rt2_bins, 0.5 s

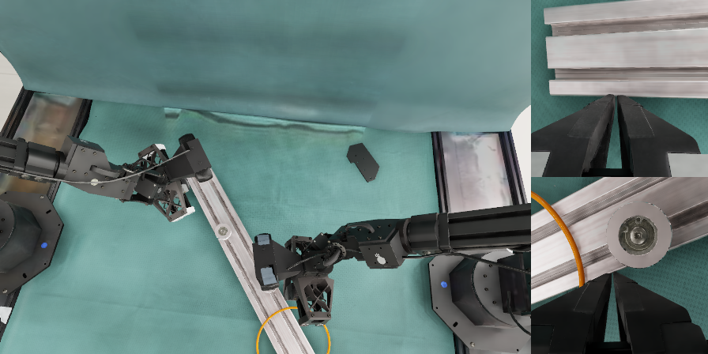R -46 -101 34, -33 32 -89, 94 22 -27, 0. L 164 145 33, 42 -19 -89, -80 -54 -26, 0. Camera -109 -59 719, 41 4 -91, 11 -99 0

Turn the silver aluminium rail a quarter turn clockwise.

0 107 154 128 142 117 134 255 158 79 128 111 132 123 255
